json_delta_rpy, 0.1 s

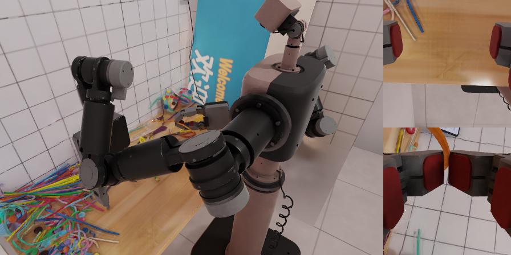R 471 -36 161, 79 60 -12, 2 16 99, 7. L 345 409 174, 1 -3 -100, 0 -100 3, 106. Camera -169 702 788, 49 -67 -56, -81 -59 0

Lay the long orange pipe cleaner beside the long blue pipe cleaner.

{"right": {"position": {"x": -0.1, "y": -2.3, "z": 4.7}, "rotation": {"roll": 1.4, "pitch": -0.1, "yaw": -0.7}}}
